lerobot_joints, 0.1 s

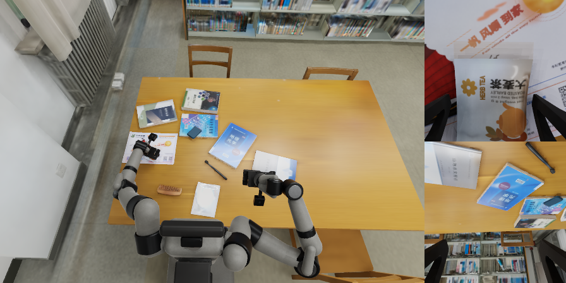R joints 47 77 109 -140 20 -67 -90, 283 -255 346, 57 0 -82, 3 100 2, 89. L joints -35 32 -28 -63 21 52 -29, 556 321 19, 31 -13 -94, -37 -93 1, 83. Camera -117 -45 1287, 52 -1 -85, 2 -100 2
{"right_j1.pos": 47.3, "right_j2.pos": 77.0, "right_j3.pos": 109.3, "right_j4.pos": -140.4, "right_j5.pos": 19.9, "right_j6.pos": -66.6, "right_j7.pos": -90.0, "right_grip.pos": 99, "left_j1.pos": -35.3, "left_j2.pos": 32.1, "left_j3.pos": -27.6, "left_j4.pos": -62.7, "left_j5.pos": 20.6, "left_j6.pos": 52.2, "left_j7.pos": -29.3, "left_grip.pos": 92}

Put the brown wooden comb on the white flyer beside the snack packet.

{"right_j1.pos": 47.3, "right_j2.pos": 77.0, "right_j3.pos": 109.3, "right_j4.pos": -140.4, "right_j5.pos": 19.9, "right_j6.pos": -66.6, "right_j7.pos": -90.0, "right_grip.pos": 99, "left_j1.pos": -35.1, "left_j2.pos": 32.0, "left_j3.pos": -27.4, "left_j4.pos": -62.7, "left_j5.pos": 20.3, "left_j6.pos": 51.9, "left_j7.pos": -28.9, "left_grip.pos": 94}
